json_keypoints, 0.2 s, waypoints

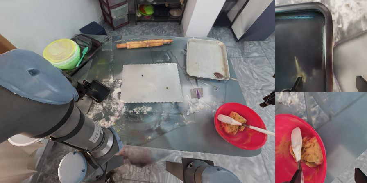R 374 -604 148, -23 31 -92, 60 -70 -38, 87. L 417 434 22, 14 -9 -99, -85 50 -17, 87. Camera 70 4 773, 47 9 -88, 9 -99 -5
{"right": {"points": [401.4, -641.0, 259.1, 342.0, -566.0, 169.0, 406.3, -641.2, 127.8]}, "left": {"points": [400.3, 444.7, 140.6, 371.6, 460.6, 13.3, 463.0, 407.2, 31.3]}}

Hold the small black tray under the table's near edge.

{"right": {"points": [401.5, -641.1, 259.2, 342.1, -566.1, 169.1, 406.3, -641.2, 127.9]}, "left": {"points": [400.2, 444.5, 140.6, 388.5, 450.7, 16.6, 446.1, 417.1, 28.0]}}
